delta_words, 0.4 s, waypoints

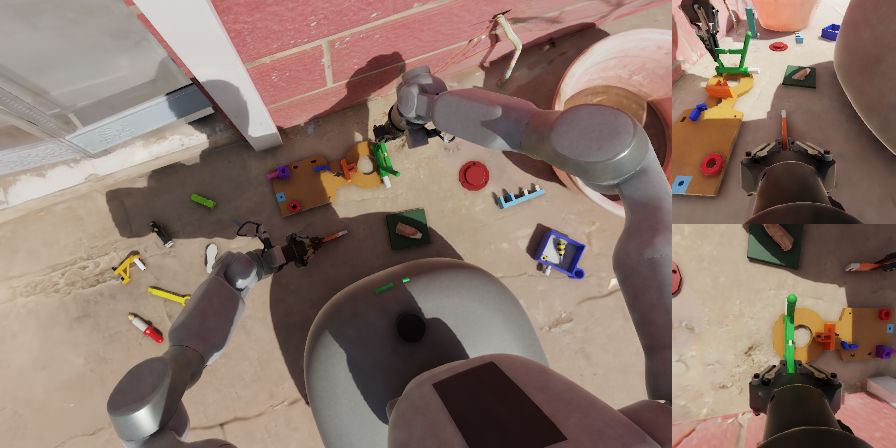R 115 1085 280, -20 98 -5, -94 -20 -29, 12. L -37 1131 16, 65 71 26, 37 0 -93, 8. Camera 1142, 0 100 5, 100 0 0

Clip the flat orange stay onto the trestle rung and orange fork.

R right 0 tipaway 0 close 12 L up 57 away 3 tipaway 0 close 8
